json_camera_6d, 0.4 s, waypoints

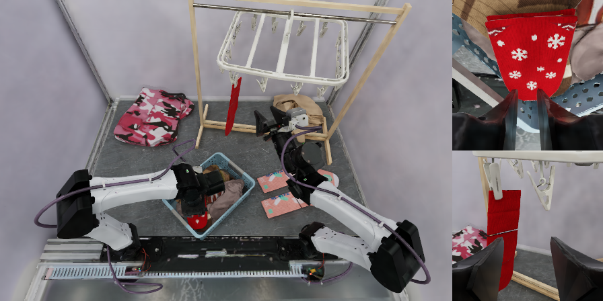R 118 -118 717, -33 -93 18, 93 -29 22, 49. L -107 213 816, -7 36 93, 99 -8 11, 19. Camera 891, 2 -57 -82
{"right": {"position": [0.118, -0.118, 0.717], "rotation": [0.151, -0.236, -0.960, 0.932, -0.289, 0.217], "gripper": 0.049}, "left": {"position": [-0.107, 0.213, 0.816], "rotation": [-0.111, -0.931, 0.348, 0.991, -0.078, 0.107], "gripper": 0.019}}

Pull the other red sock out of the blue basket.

{"right": {"position": [0.118, -0.118, 0.717], "rotation": [0.151, -0.236, -0.960, 0.932, -0.289, 0.217], "gripper": 0.050}, "left": {"position": [-0.109, 0.220, 0.831], "rotation": [-0.099, -0.933, 0.347, 0.993, -0.071, 0.093], "gripper": 0.018}}
